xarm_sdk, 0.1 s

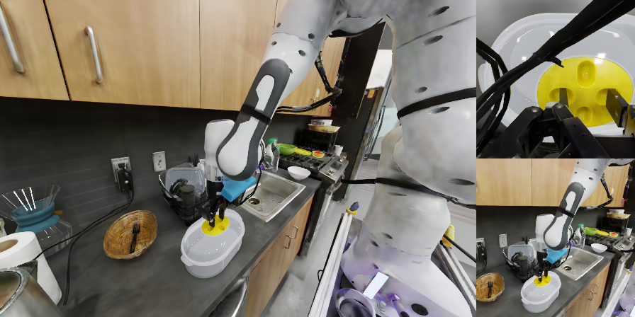R 430 144 262, -1 0 -100, -10 99 0, 46. Camera 108 444 640, 60 -74 -31, -76 -65 7
arm.set_servo_cartesian([429.5, 144.3, 262.4, 180.0, -0.4, -174.1])
arm.set_gripper_position(440)

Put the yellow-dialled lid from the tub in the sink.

arm.set_servo_cartesian([432.9, 145.9, 248.7, 179.8, -0.1, -174.1])
arm.set_gripper_position(439)
